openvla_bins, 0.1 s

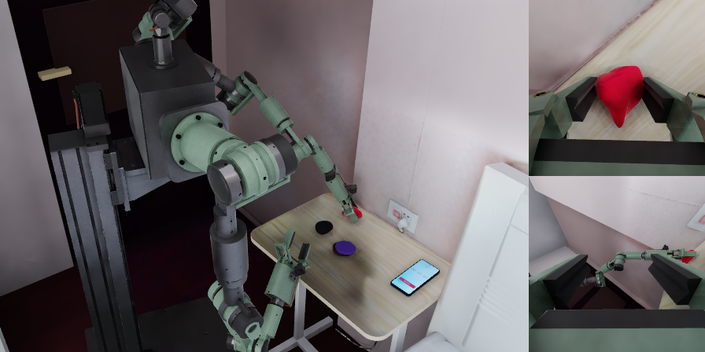R 102 180 1696, 33 -86 39, 56 51 65, 74. L 320 132 2063, 50 73 46, -6 56 -83, 54. Base. Camera 1290, 0 -83 -56

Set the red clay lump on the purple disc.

128 128 128 128 128 128 255 128 127 129 129 128 128 158 128 128 128
